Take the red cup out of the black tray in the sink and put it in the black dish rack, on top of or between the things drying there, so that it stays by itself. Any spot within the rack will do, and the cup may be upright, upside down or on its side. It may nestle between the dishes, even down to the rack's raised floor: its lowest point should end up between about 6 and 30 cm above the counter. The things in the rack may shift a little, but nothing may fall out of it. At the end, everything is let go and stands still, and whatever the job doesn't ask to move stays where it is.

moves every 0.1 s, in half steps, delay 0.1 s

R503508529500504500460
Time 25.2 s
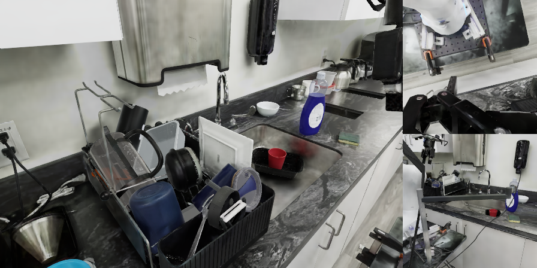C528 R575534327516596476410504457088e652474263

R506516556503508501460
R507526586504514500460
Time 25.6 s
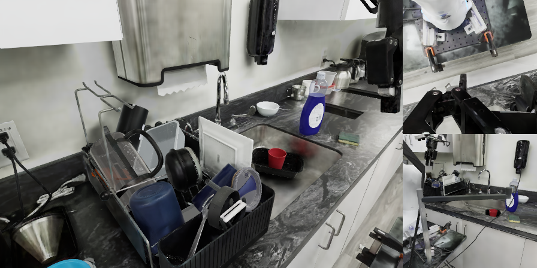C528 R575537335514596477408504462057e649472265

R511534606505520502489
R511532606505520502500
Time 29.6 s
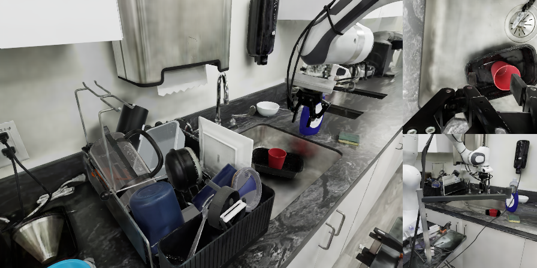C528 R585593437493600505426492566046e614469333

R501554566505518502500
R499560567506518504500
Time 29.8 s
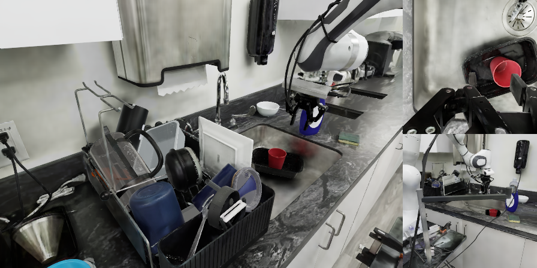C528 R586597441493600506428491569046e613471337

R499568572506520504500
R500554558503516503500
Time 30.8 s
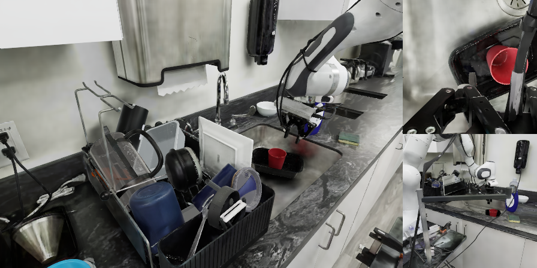C528 R587617453494599508435490575046e608483353

R495520526
R495518524
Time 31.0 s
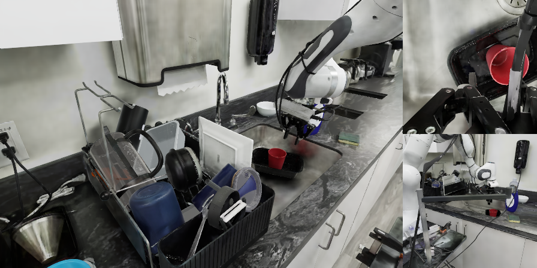C528 R587618453494599508435490575046e608485354

R495518524
R495516524
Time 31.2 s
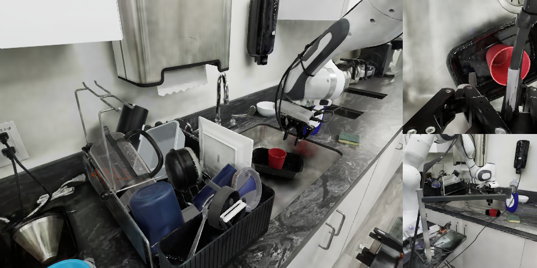C528 R587620454494599508435490575046e607486355

R495516524
R494510522
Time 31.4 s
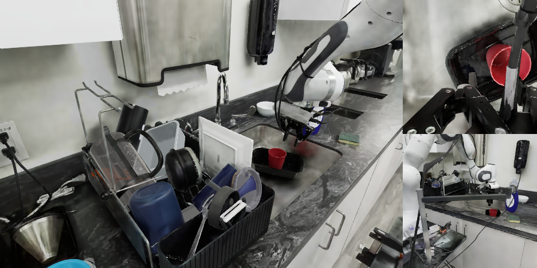C528 R587621454494599508435490576046e607487356

R495504519
R494500517
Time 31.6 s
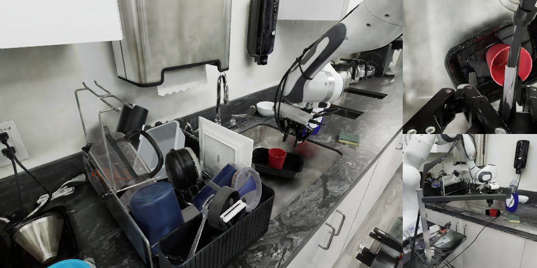C528 R587622455494599508435490576046e607487357

R493498516
R493496514
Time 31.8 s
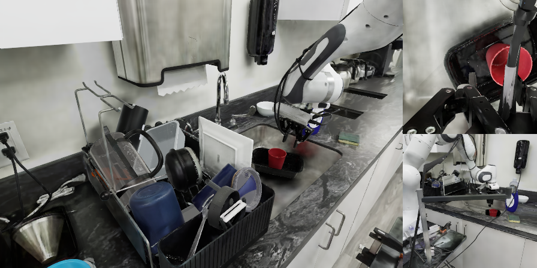C528 R587622455494599508435490576046e607487357

R493496514
R496498512
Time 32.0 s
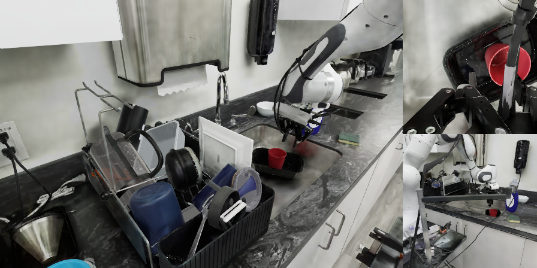C528 R587622456493599509436489576046e607488357

R499500509
R500500504
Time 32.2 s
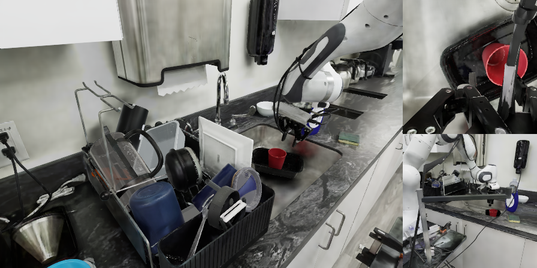C528 R587622457492599509436488575046e607488357

hold
hold
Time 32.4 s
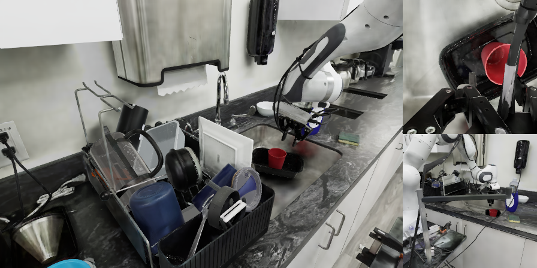C528 R587622457492599509435488575046e608488358

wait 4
R505526502
R509552505
R506580509497498499500
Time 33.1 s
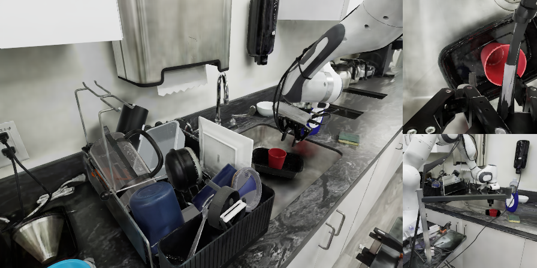C528 R587624457492599510435487575046e607489358

R502594510
R499588513
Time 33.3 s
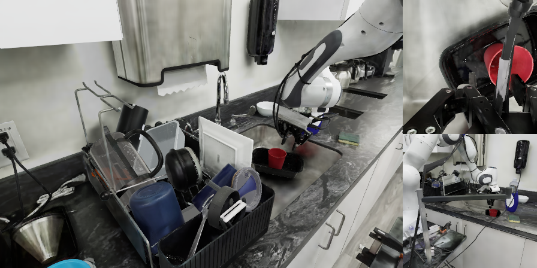C528 R588630457492599509435488575046e607492361

R495576515
R495560515
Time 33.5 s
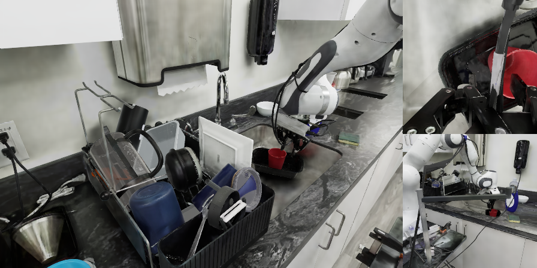C528 R588637457493599508435489575046e606496364

R495546513
R495536513
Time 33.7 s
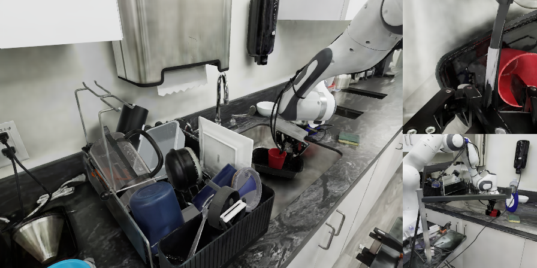C528 R587641458493599508435489575046e606499366

R496528510
R496522510
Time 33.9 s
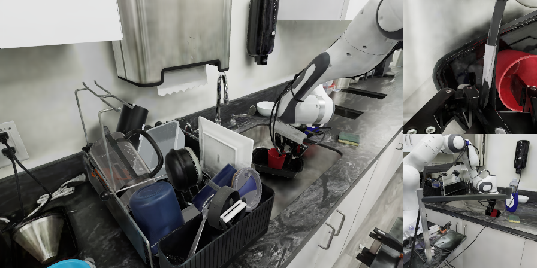C528 R587643458493599508435489575046e605501367

R497520508
R497520508
